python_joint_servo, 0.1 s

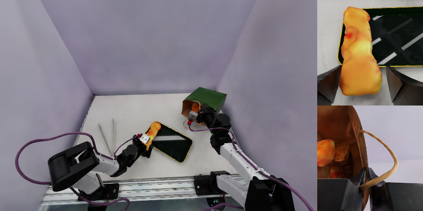R joints 1 60 28 28 -12 -82, 376 -292 257, 97 24 -7, 11 -14 98, 8. L joints -55 91 13 57 -20 -4, 244 58 55, 79 -52 -33, -56 -83 -4, 80. Camera -93 -3 819, 65 -3 -76, -4 -100 0
right.servo_j([0.023, 1.055, 0.489, 0.494, -0.215, -1.432])
right.gripper.move(0.008)
left.servo_j([-0.953, 1.582, 0.232, 0.993, -0.347, -0.075])
left.gripper.move(0.080)

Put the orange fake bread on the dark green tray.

right.servo_j([0.023, 1.054, 0.485, 0.478, -0.216, -1.423])
right.gripper.move(0.000)
left.servo_j([-0.954, 1.564, 0.227, 1.032, -0.360, -0.094])
